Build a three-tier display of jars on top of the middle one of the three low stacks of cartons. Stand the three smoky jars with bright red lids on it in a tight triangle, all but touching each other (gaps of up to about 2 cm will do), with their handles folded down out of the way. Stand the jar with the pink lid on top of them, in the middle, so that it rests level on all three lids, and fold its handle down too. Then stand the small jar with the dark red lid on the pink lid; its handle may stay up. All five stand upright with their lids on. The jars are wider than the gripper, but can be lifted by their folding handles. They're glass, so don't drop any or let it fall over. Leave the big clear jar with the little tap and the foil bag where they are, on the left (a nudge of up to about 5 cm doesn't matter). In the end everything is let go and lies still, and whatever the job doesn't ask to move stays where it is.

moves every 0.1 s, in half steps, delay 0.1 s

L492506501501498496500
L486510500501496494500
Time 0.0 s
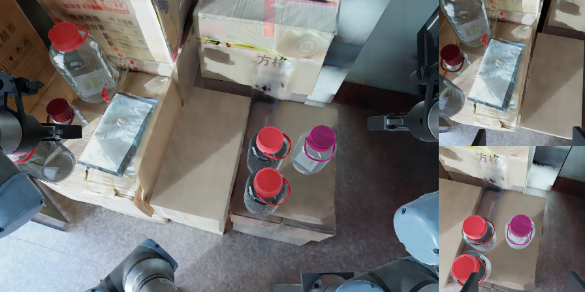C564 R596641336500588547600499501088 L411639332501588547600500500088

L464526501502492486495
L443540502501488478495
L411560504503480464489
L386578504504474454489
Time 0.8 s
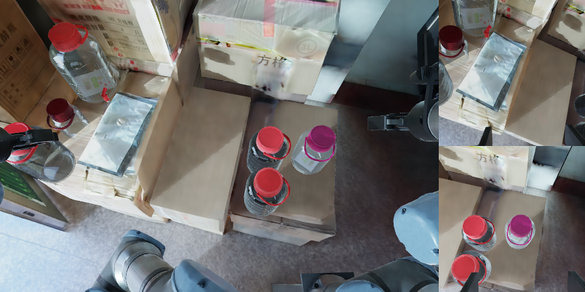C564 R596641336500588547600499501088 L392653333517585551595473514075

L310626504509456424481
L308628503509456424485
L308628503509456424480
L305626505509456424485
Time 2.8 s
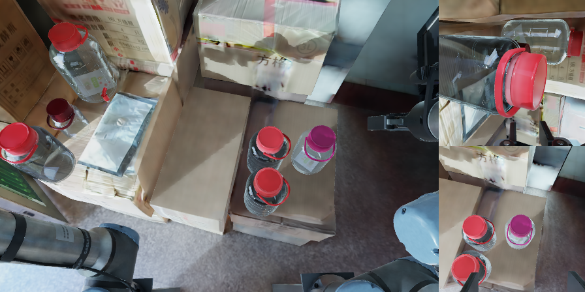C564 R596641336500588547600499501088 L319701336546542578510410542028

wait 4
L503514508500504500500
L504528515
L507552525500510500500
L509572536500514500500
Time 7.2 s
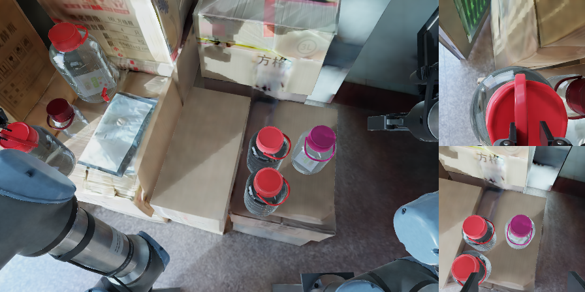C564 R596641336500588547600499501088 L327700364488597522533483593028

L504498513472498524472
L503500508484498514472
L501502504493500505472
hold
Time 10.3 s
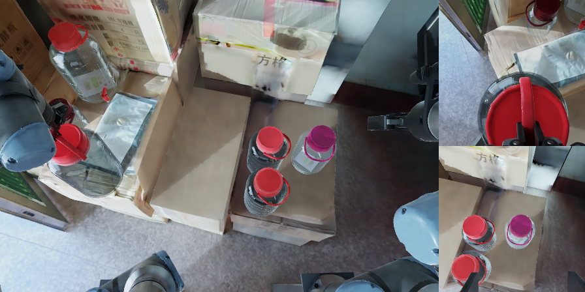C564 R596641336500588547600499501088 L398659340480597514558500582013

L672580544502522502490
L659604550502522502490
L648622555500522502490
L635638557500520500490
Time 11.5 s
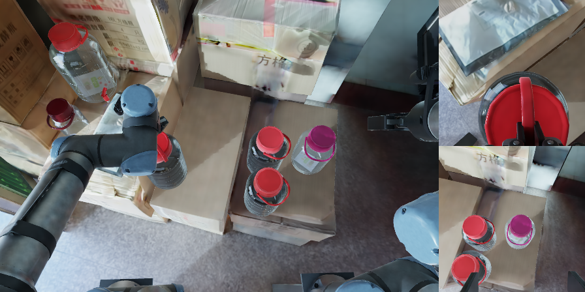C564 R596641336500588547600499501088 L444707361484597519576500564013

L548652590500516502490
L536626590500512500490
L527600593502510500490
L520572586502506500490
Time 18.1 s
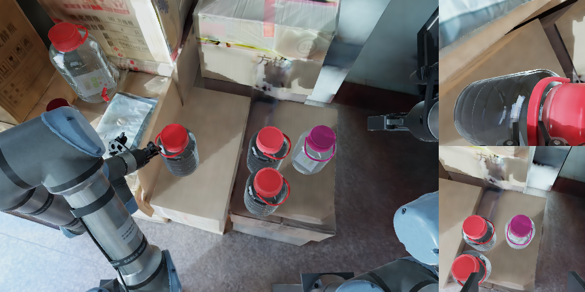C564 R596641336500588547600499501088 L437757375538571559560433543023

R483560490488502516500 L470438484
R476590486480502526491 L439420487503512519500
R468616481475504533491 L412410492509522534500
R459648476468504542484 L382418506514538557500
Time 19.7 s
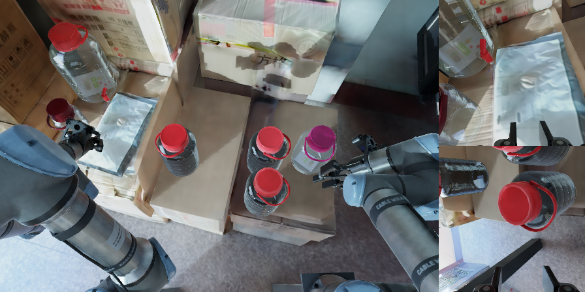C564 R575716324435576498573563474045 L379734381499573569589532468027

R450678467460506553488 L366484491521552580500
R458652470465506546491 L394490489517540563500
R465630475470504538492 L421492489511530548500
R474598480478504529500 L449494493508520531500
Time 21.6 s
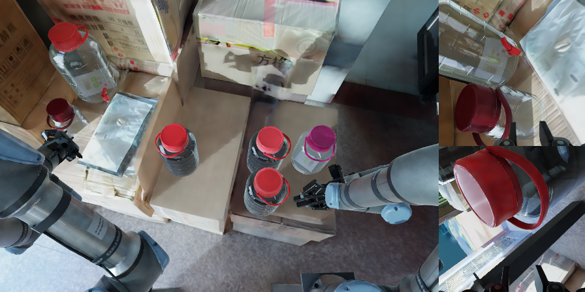C564 R565750319413547486548574453029 L358732380490561579554570452028

R478590527
R476598529500496498500
R474584529
R472568526
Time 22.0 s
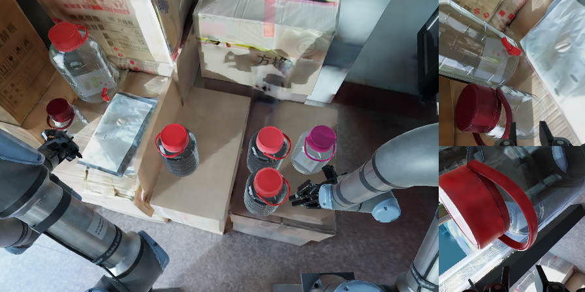C564 R563760322413547485548574454029 L358731380490561579554570453028

R472550524
R475536523
R477524519
R479518517
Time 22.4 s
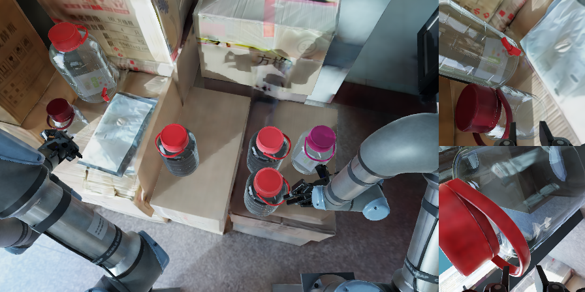C564 R560767325414548484549574454029 L358731380490561579554570453028

R484510514
R486504512
R489494509
R491486505
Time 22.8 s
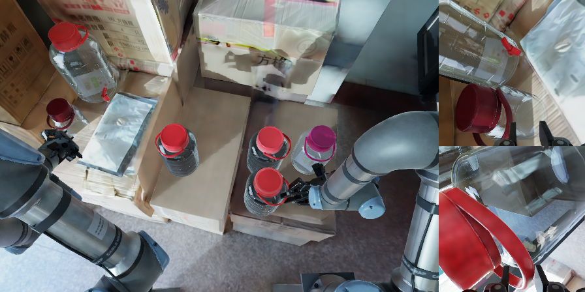C564 R558768327414548484549574454029 L358731380490561579554570453028

R494480503
R495474503
R498468500
R498464500
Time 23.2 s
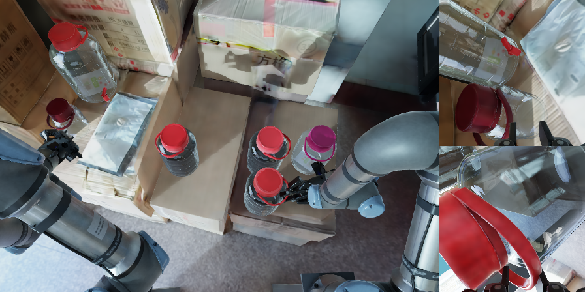C564 R557767328414548484549574454029 L358731380490561579554570453028

R498456500
R498448500
R494442501
R491440505
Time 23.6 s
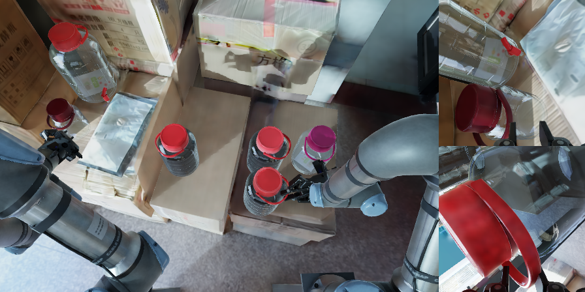C564 R557762328414548484549574454029 L358731380490561579554570453028

R484440510
R480444515
R475446519498502498500
R473448522499504496500
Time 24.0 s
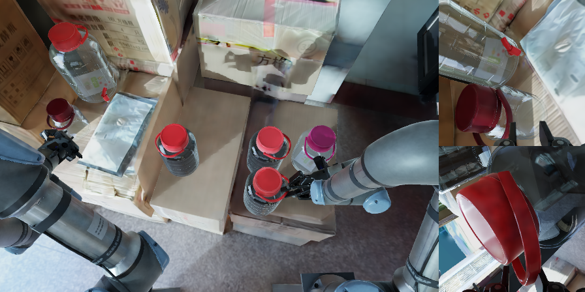C564 R556755329414548484549574454029 L358731380490561579554570453028

R470454524498510484500
R470458528498516473500
R472468528486518456500
R472474528476518442500
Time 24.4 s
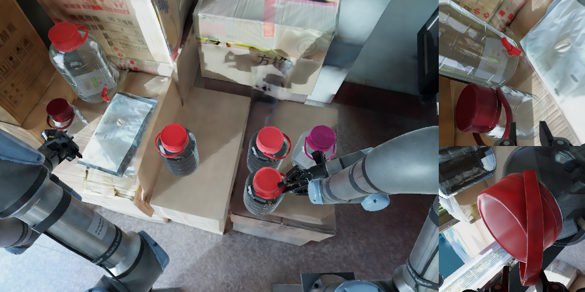C564 R553749332416552487552571452029 L358731380490561579554570453028

R472478526467514435500
R472482526459512430500
R472486528457510429500
R474490527457508429500
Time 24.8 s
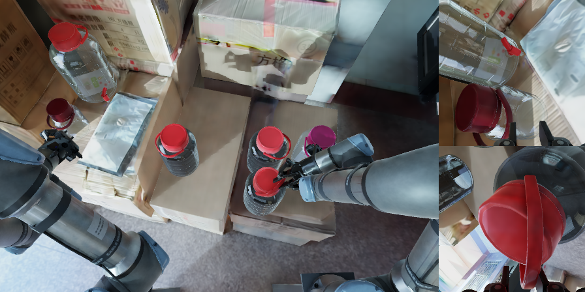C564 R549747335431570483564549441029 L358731380490561579554570453028

R474492525459506432500
R476496525461504434500
R479496521468502443500
R481498518472502452500
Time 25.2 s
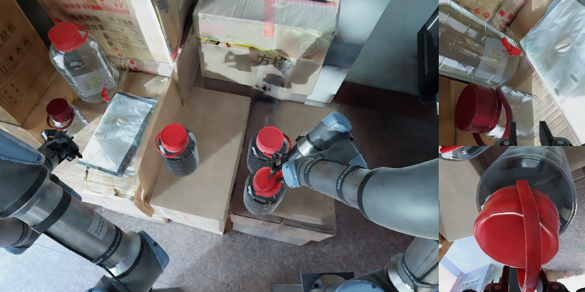C564 R546747339452583471572518433029 L358731380490561579554570453028

R488498510482502467471
R493500505491500481471
R496502501495500491471
hold
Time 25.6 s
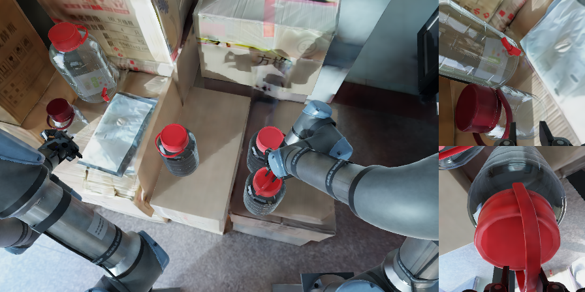C564 R544746340465586464573501432022 L358731380490561579554570453028

R500502500500500498485
R500502500500500498487
R500502498500500498487
R500502498500500498487
hold
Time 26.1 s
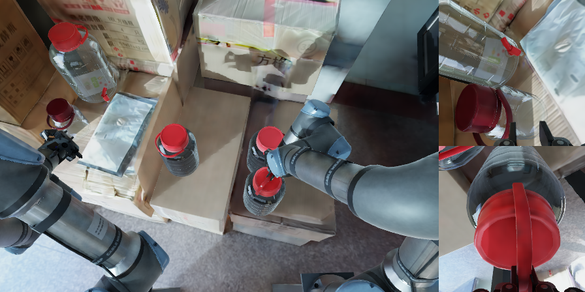C564 R544746341466587464573500431013 L358731380490561579554570453028

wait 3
R502496498
R502492498
R500476498
R496460499
R483434504
R472414510
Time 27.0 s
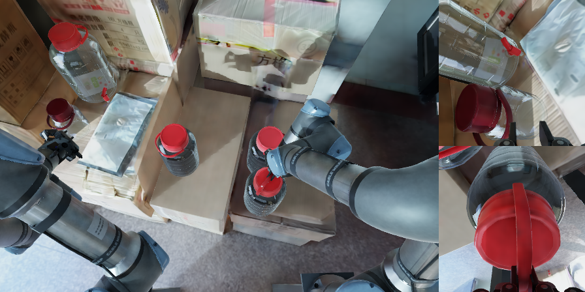C564 R544745340466587463573499431013 L358731380490561579554570453028

R454402514
R437394517500498502490
R412416524
R393440527500494502490
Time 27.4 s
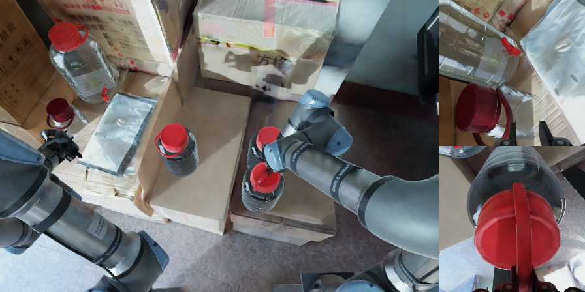C564 R540734342467587463573499432013 L358731380490561579554570453028

R370464534500494502490
R353480538500492500490
R341492538500492500490
R335496540500492500490
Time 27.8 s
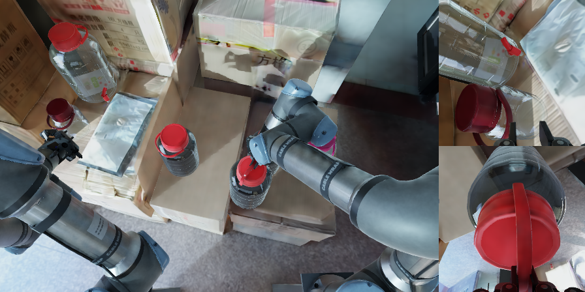C564 R526729346467587463575500433013 L358731380490561579554570453028

R335502540500494500490
R337506538
R352512534
R363516529
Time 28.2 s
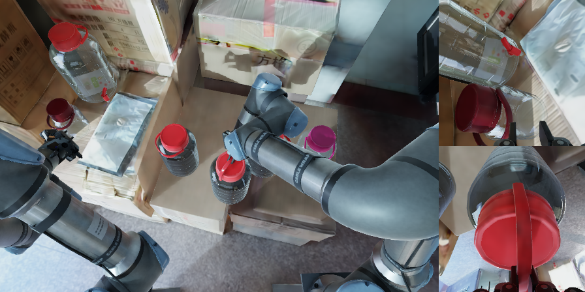C564 R506729351468587462576499435013 L358731380490561579554570453028

R384518524
R402520519
R423522514
R438522510
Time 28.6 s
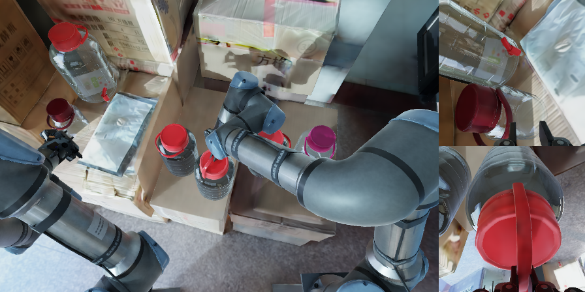C564 R492732354468587461577499436013 L358731380490561579554570453028

R455524506
R467524503
R477522503
R484518502
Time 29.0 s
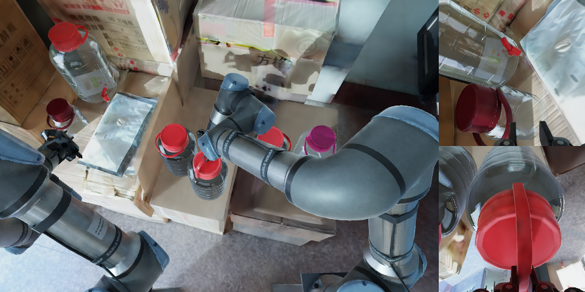C564 R486735355468587461577499436013 L358731380490561579554570453028

R490512503
R492506501
R496504499
hold
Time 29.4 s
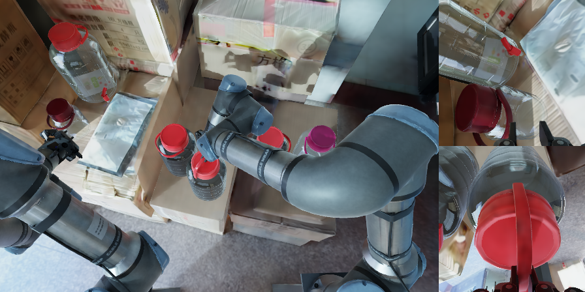C564 R485736355468587462577500436013 L358731380490561579554570453028

hold
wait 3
R500502498498498500514
R500502498498498500510
R500502498498498500510
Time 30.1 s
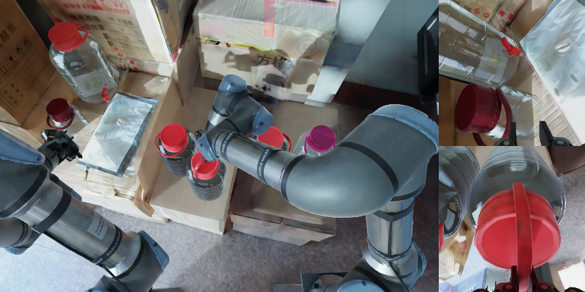C564 R485736355468587462577500436013 L358731380490561579554570453028

R500502498500500500510
hold
hold
hold
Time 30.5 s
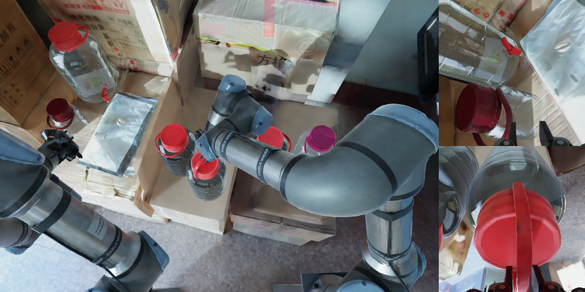C564 R485737355468586461577500436023 L358731380490561579554570453028

hold
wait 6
R505500497505500507500
R509500493512500514500
R518498486522500527500
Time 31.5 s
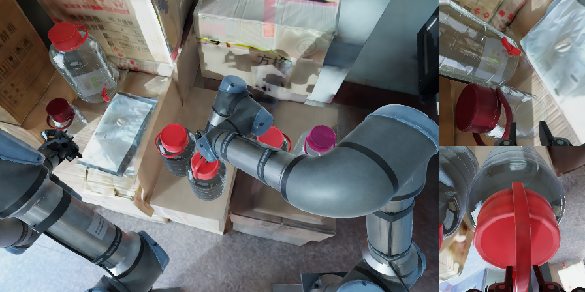C564 R485737355467587462577501436023 L358731380490561579554570453028

R525498481531502537500
R534498474540502548500
R539498469547502557500
R541504467550502560500
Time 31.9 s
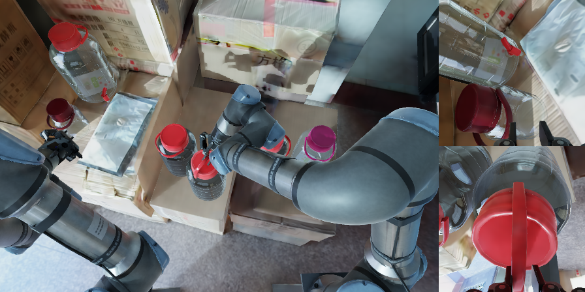C564 R487737353455585472575519437023 L358731380490561579554570453028

R541508465552500562500
R541514463550500560500
R544520462547500555500
R541526463538500544500
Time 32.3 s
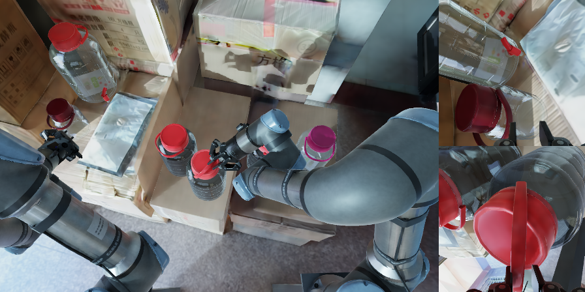C564 R492738349435575490566550444023 L358731380490561579554570453028

R539530465530500534500
R535536469517500521500
R532538472507500509500
R527542478
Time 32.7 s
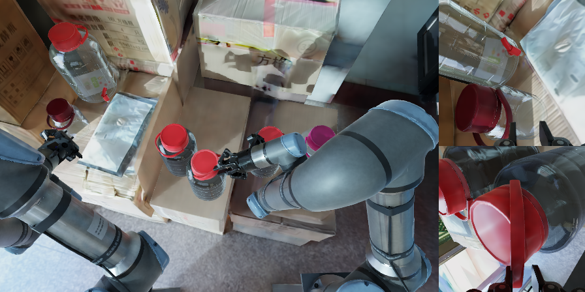C564 R496741345424565499557566451023 L358731380490561579554570453028

R525544479
R521548483
R518550486
R514554490
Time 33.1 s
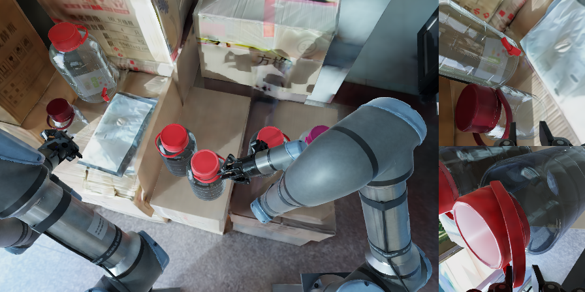C564 R499746343423564500556567452023 L358731380490561579554570453028

R509556491
R507554495
R505550497
R502536498
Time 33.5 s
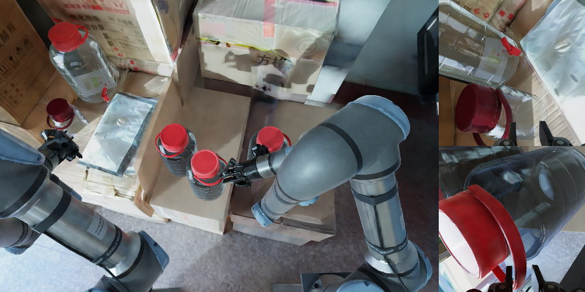C564 R500752342424565500557567451023 L358731380490561579554570453028

R502524500
R500514500
R500508500
R500504500
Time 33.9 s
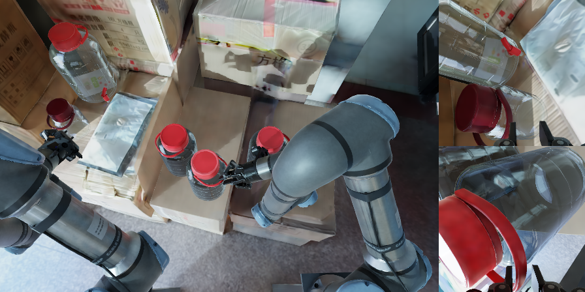C564 R500756342424565500557567451023 L358731380490561579554570453028

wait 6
R504492499
R509484495
R518460486
R529436478
R564428493510508497500
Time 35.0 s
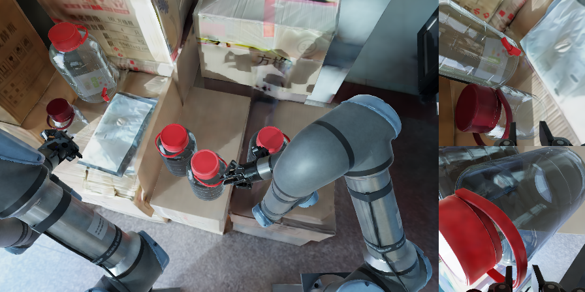C564 R501754341423564499556567451023 L358731380490561579554570453028

R598426510519514495500
R640446542534526491500
R670466568546536486500
R694482584555542485505
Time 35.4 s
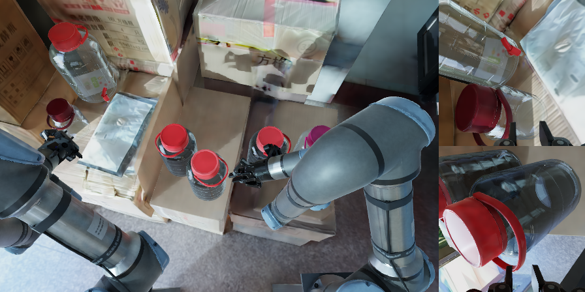C564 R512746342425565508555569453023 L358731380490561579554570453028

R707494592561548482505
R717504591563550483506
R724512586563552483506
R718518573561550482500
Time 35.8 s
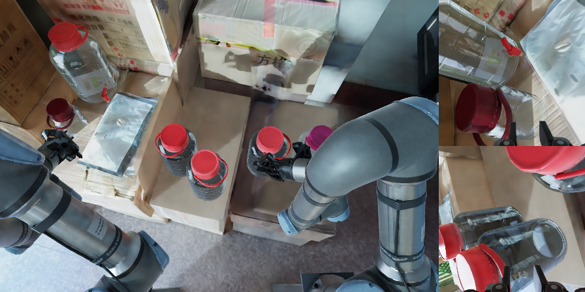C564 R535745353433564537552576461028 L358731380490561579554570453028

R711522562559548484500
R686524542551540485500
R664524529544536486500
R623522517534526491500
